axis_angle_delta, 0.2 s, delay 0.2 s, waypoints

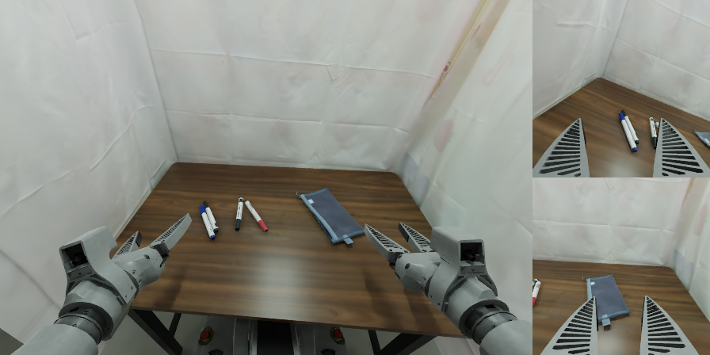R 215 -268 146, 93 3 -38, 3 -100 2, 75. L 214 265 158, 93 2 -36, 14 -94 31, 119. Base. Camera -111 24 567, 78 -1 -62, -1 -100 0

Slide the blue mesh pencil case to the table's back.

right position: 1.9 1.8 -6.4; rotation: 0.03 0.16 0.99 10.6; gripper: 4.2
left position: 0.0 0.0 0.0
base: 0.0 0.0 0.0
